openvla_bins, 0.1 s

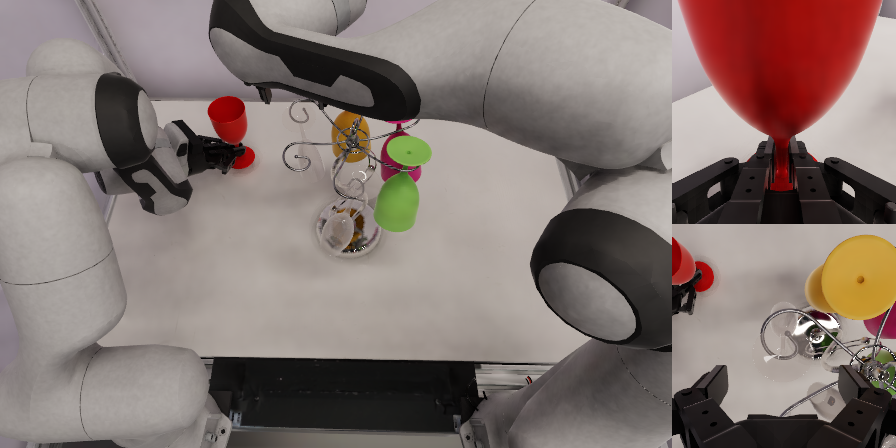R -68 -204 762, 5 41 91, 98 13 -12, 85. L -245 -185 1137, 70 -28 66, 65 65 -40, 10. Camera 947, -1 -50 -87

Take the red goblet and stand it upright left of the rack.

128 128 128 128 128 128 255 128 128 128 128 128 128 0
